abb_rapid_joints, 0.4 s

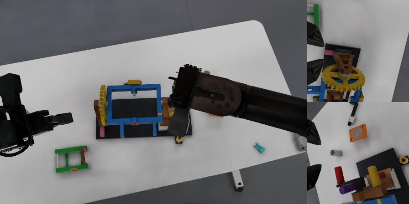R joints -90 -50 95 -109 34 0 87, 520 -228 219, 36 -29 -88, 48 87 -9, 38. L joints -45 50 -31 -100 149 56 75, 477 175 224, 31 -36 -88, 0 -93 38, 25. Camera 149 -28 1099, 36 -7 -93, -18 -98 0
T_ROB_R: MoveAbsJ [-89.9,-49.7,94.8,-109.1,34.0,-0.3,87.3], vmax, fine, tool0;
T_ROB_R: g_MoveTo 38.2;
T_ROB_L: MoveAbsJ [-44.6,49.8,-31.4,-99.6,148.8,56.3,75.1], vmax, fine, tool0;
T_ROB_L: g_MoveTo 24.7;

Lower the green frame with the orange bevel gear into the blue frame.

T_ROB_R: MoveAbsJ [-88.5,-55.6,96.1,-114.9,38.1,7.3,91.3], vmax, fine, tool0;
T_ROB_R: g_MoveTo 37.3;
T_ROB_L: g_MoveTo 25.4;
